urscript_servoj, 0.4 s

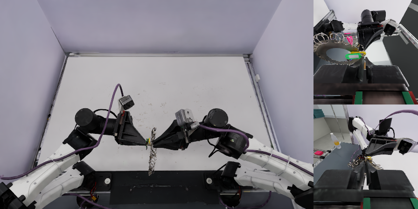R joints 57 50 43 8 -44 1, 59 7 328, -19 98 2, 98 19 2, 2. L joints -36 45 30 26 62 -97, 67 51 332, -14 -99 8, -4 9 100, 3. Camera -172 9 946, 52 0 -86, -1 -100 0
servoj([0.9996, 0.8670, 0.7586, 0.1391, -0.7608, 0.0127]) # right
rq_move(249) # right
servoj([-0.6337, 0.7795, 0.5215, 0.4494, 1.0771, -1.6894]) # left
rq_move(245) # left

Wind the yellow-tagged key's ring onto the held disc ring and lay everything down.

servoj([0.9394, 0.9583, 0.8049, 0.1616, -1.0483, -0.0098]) # right
rq_move(255) # right
servoj([-0.6721, 0.9316, 0.5723, 0.5894, 1.2661, -1.6806]) # left
rq_move(255) # left
